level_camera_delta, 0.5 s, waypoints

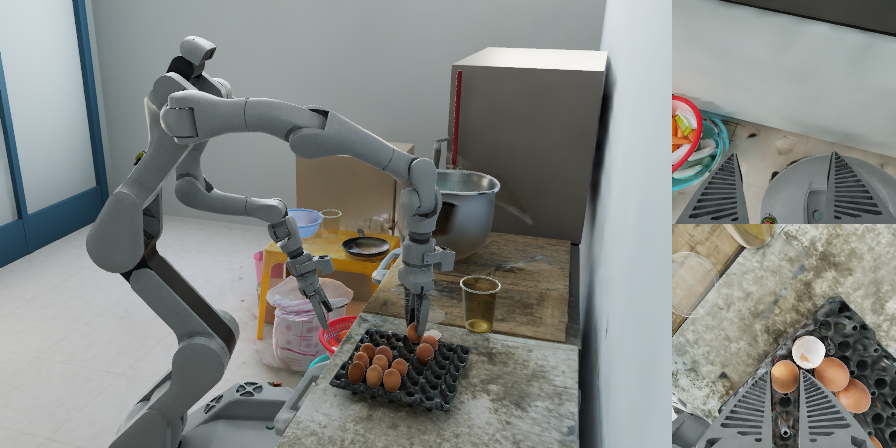R 202 818 1482, -1 100 0, 40 0 -92, 35. L -28 1033 1928, 41 91 -7, -8 -4 -100, 119. Base. Camera 904, 0 34 94, 100 0 0

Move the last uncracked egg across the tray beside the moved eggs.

R502452500500500500496 B500500500
